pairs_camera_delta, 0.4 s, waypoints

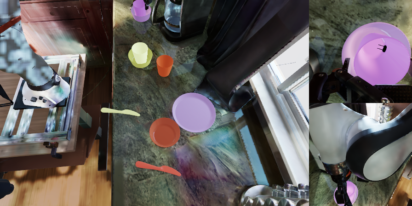R -78 -554 958, -1 45 89, -75 -59 29, 88. Camera 676, 0 -45 -89

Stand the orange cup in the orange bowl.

position x=+2 y=-61 z=-128 rotation rx=-0.1 ry=+3.4 rz=+7.0
